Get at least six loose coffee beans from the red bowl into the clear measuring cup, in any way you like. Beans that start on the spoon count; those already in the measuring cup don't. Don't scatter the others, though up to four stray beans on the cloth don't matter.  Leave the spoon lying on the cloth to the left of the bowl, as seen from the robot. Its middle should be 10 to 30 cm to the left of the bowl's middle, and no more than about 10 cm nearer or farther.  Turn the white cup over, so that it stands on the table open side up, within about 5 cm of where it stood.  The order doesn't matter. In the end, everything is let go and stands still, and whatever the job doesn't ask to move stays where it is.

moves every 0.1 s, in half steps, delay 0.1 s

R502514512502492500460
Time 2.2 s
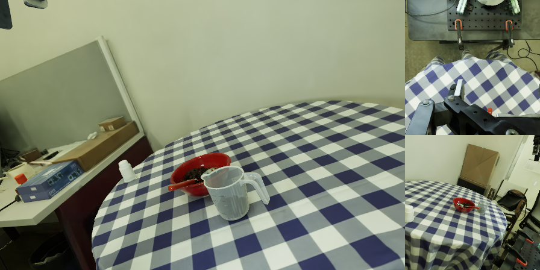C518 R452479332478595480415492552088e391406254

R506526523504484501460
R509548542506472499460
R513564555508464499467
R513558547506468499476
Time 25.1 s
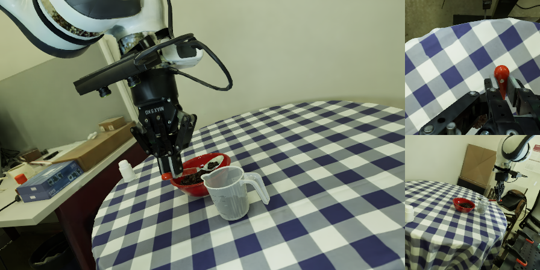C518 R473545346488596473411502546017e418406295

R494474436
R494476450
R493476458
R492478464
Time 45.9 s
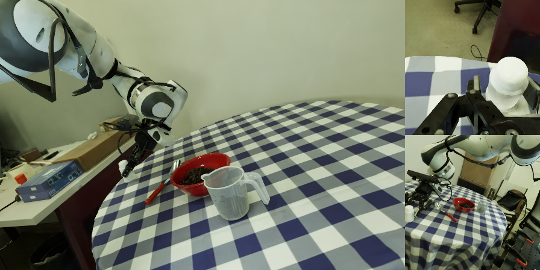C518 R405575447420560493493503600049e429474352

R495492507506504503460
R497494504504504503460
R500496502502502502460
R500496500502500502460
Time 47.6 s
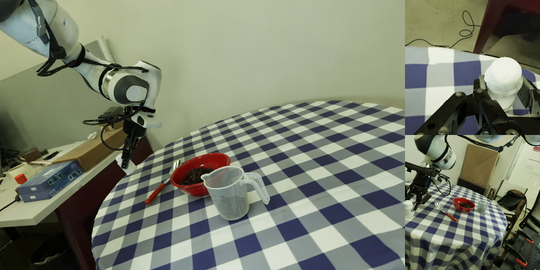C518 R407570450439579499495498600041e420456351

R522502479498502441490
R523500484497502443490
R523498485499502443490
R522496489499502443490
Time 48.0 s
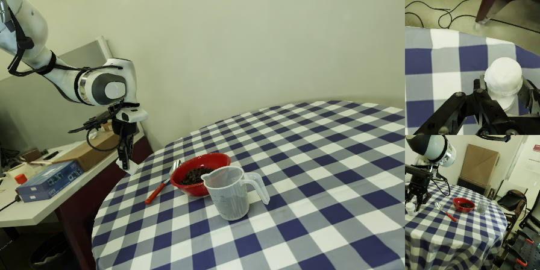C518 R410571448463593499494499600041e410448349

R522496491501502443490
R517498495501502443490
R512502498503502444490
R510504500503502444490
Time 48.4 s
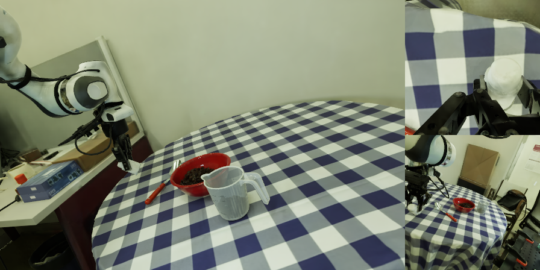C518 R412572446490599499494500600041e399444347

R508508503504502442490
R507510509504502442490
R508516515505500442490
R507518519506500440490
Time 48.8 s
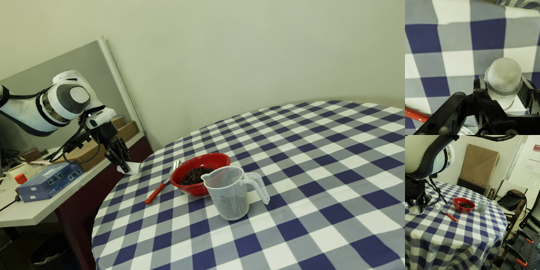C518 R413573443519598499495502600041e385445345

R508518524508498440490
R506518527507498442490
R503516531507496446490
R502512535508496453490
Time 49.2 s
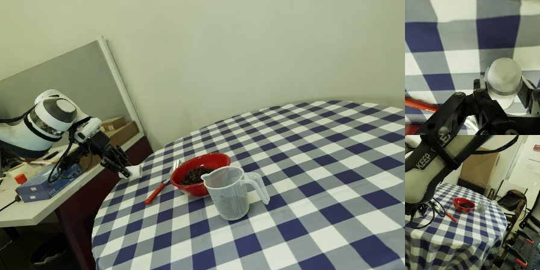C518 R414576442543590500496502600041e372451344

R502510537507496461490
R500508536504498464490
R498504536503498470490
R494504534504498478490
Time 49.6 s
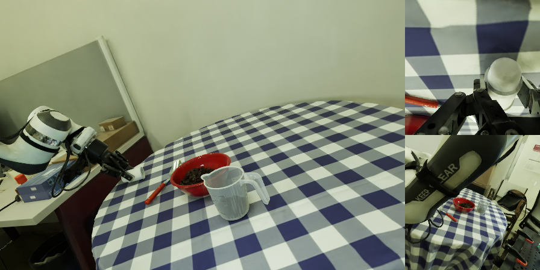C518 R415579442555583501496501600041e365458344

R492502533505496483490
R491500531504496487490
R489500529502496488490
R487500528502496490490
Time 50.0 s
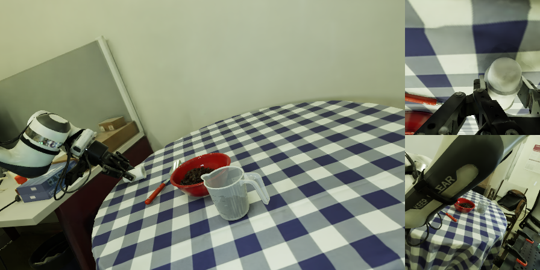C518 R416579442560580501497501600041e363461344

R487500528502496490490
R488500526503496492490
R488498524503496494490
R489498516
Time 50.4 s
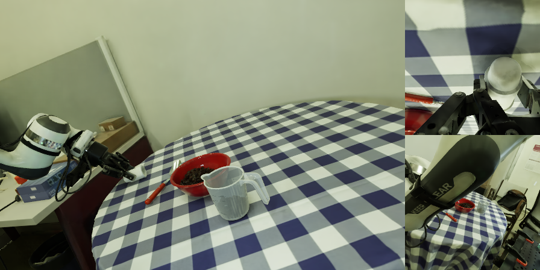C518 R416579444562578502496501600041e362463344

R492498509
R495498503
hold
R501498496
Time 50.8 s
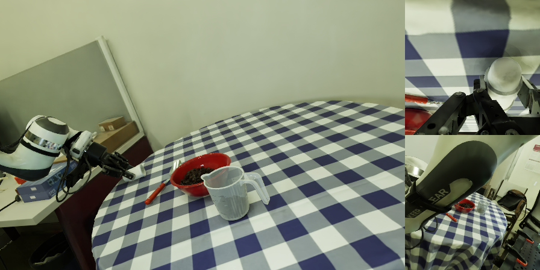C518 R415579446563577503494500600041e362465344

R501498496
R501498496
R501498496
R501498496
R501498496
R501498496
R501498496
R501498496500502502526
R501498496500502502526
R501498496500502502526
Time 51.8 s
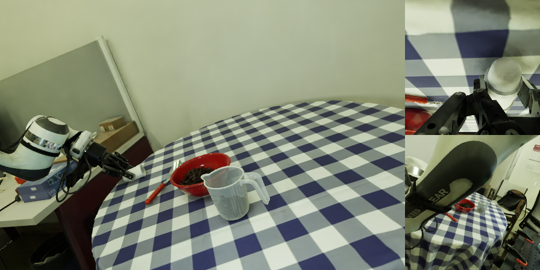C518 R415579446563577503495500600044e362465344

R499498496500500502519
R498496498500500502510
R496496499
R496498499
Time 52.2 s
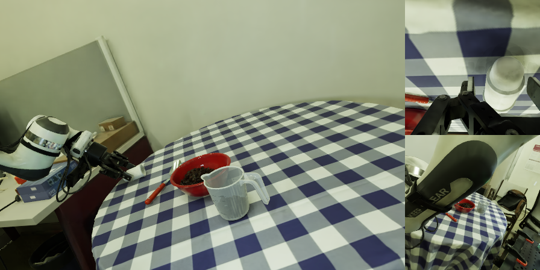C518 R415579446563577503495500600066e362465344

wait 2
R498502500
R496504499
R496502499
hold
R498500502501500508500
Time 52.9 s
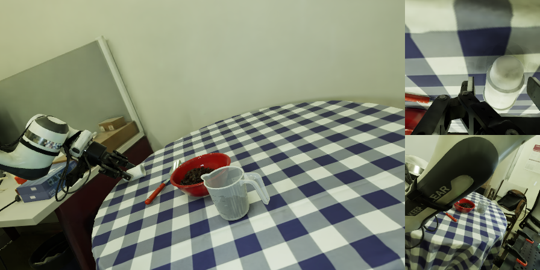C518 R415579446563578503495500600066e362464344

R500500502499500516500
R500500502499500532500
R502498502499498544500
R504496503497498552500
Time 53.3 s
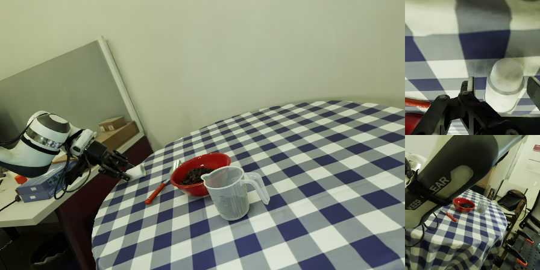C518 R414580446557582502496500600066e365461345

R504492501497498554500
R500490500497500556500
R496492499499500557500
R496496499499498555500
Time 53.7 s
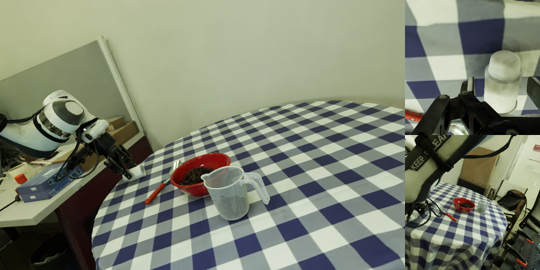C518 R415579446536593501496501600066e377454347

R498498498499498555500
R501502496499498553500
R501504494497500552500
R503508492495500552500
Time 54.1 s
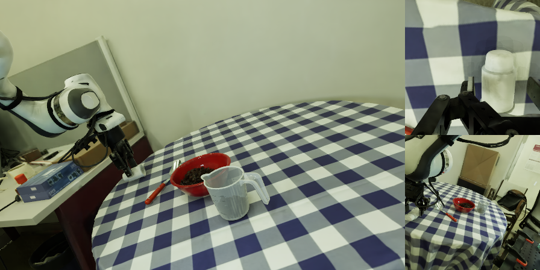C518 R413578447505600501495499600066e393448348

R503510494495500554500
R502510498495500554500
R504512501495500554500
R506514503495502554500
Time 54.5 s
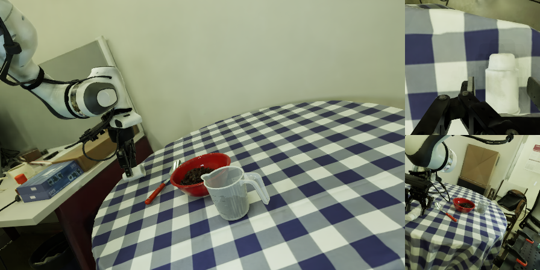C518 R412577445478597499494499600066e407447349

R507520505495502554500
R509528510495502554500
R509534510495502554500
R510536512495502554500
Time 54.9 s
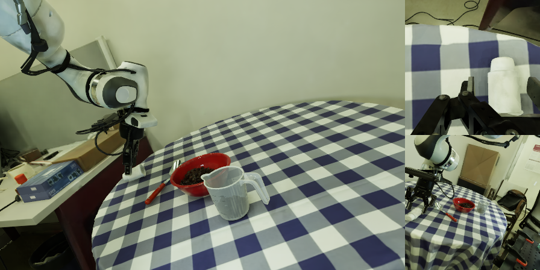C518 R412574444455589498494500600066e417449348

R510536514495502554500
R510536514496502546500
R510536514498504538500
R510536512498504526500
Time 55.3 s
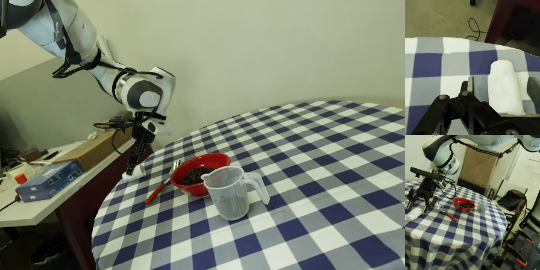C518 R412574444434575496494500600066e428459349

R507536509497502516500
R507532507497502508500
R505530505495502503500
R508530501495502503500
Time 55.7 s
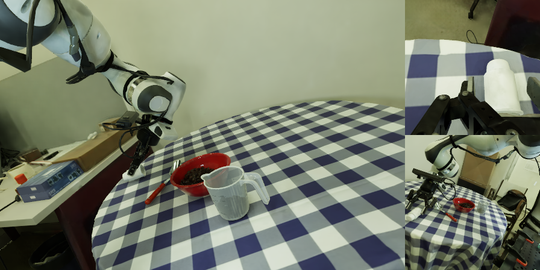C518 R412575446427568497494498600066e432466350

R511532498495502503500
R511532498496504501500
R511524498
R508512499
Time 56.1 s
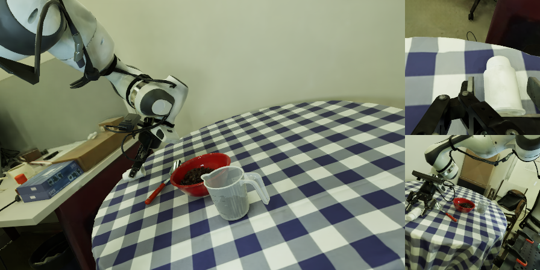C518 R412578446426567497494499600066e432469350

R504500501
R502494500
R500492500
R498496498
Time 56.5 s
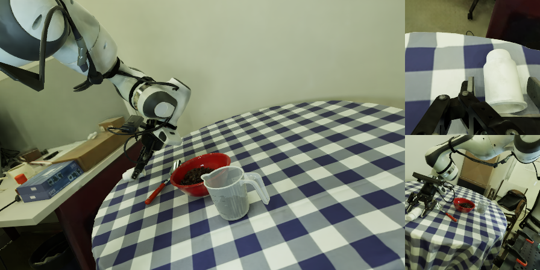C518 R413579446425567497495499600066e432471351

R499498496
R499498496
R499498496
R499498496
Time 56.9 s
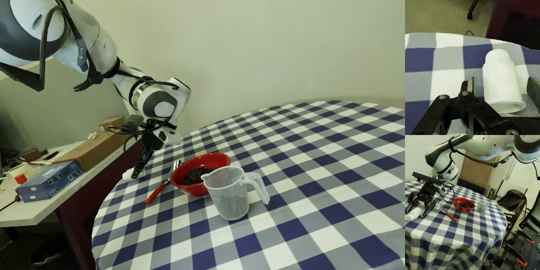C518 R413579446426567497496499600066e432471351

R499496496
R499496496
R501496496
R499498496
R499500496
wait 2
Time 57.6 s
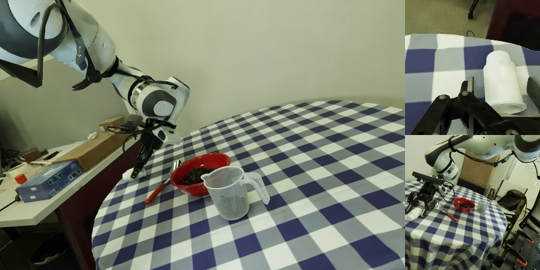C518 R413579446426567497495500600066e432470351

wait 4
R498500502
R492500501
R492500501
R493502503
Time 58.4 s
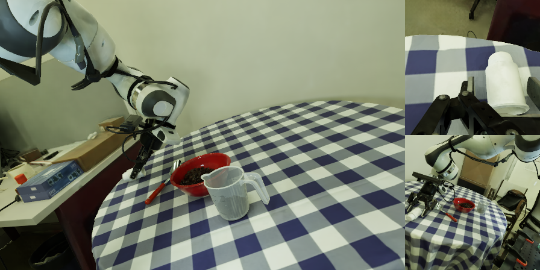C518 R412578445426567496495500600066e432469351

R495502503500500500460
R497502504500500500460
R499502504500500500460
R499502504500500500460
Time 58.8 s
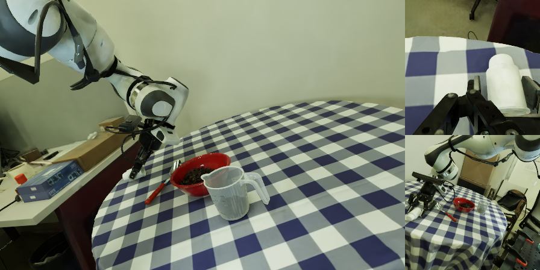C518 R412578445426567496495501600053e431469351

R499502504500500500460
R499502504500500500460
R499502504500500500460
R499502504500500500460
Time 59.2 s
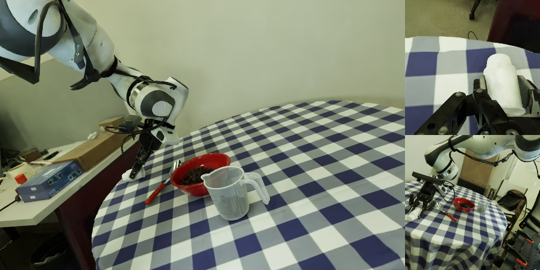C518 R412578445426567496495501600041e431469351

R499502504
R499502504
R501502504
R501502504
R502496502501500492490
R502490502503500482490
R502478500501500468490
R502464490501498456490
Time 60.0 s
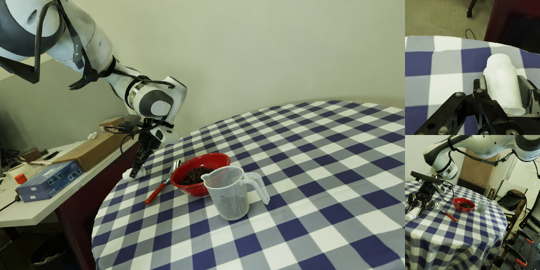C518 R412578447427568497496500600041e431469351

R501462482499498447490
R500464476499498443490
R501472470499498443490
R504480466499498443490
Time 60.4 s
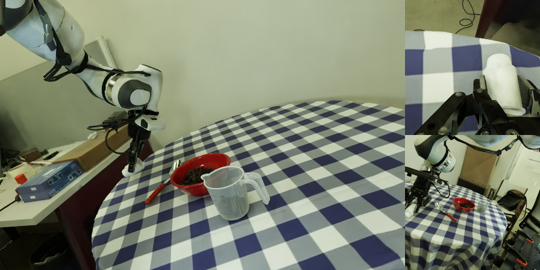C518 R411575451447585499496499600041e421458351

R506484464499498445490
R508486467499498445490
R507486469501500445490
R509486471501500445490
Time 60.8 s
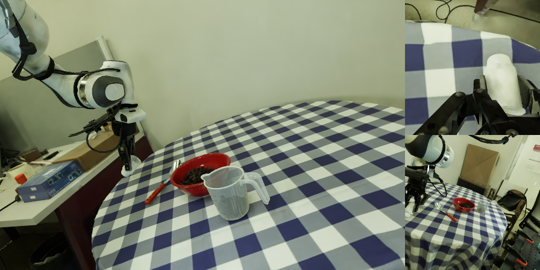C518 R411573450473596499495500600041e408449350

R507486473501500445490
R507484473501498445490
R506488477501498445490
R508492479501498447490
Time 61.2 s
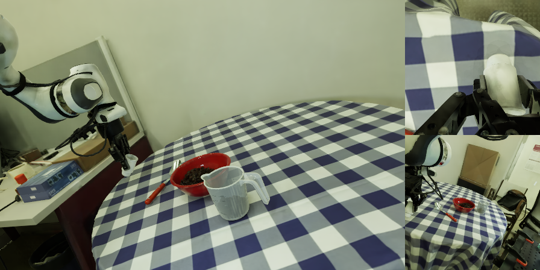C518 R410572450501600500496500600041e395446348

R507496481501498447490
R509504485503498446490
R510510489503498446490
R509516493501498445490
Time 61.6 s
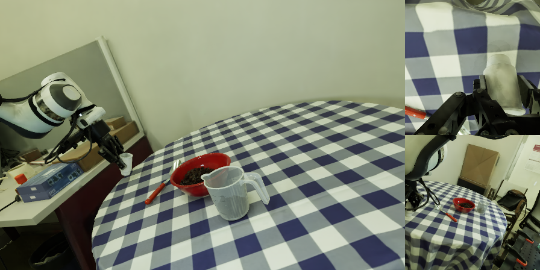C518 R409570449528596501496500600041e382447346

R511516496501498445490
R512514498499498445490
R514516500499498455490
R516520503497498467490
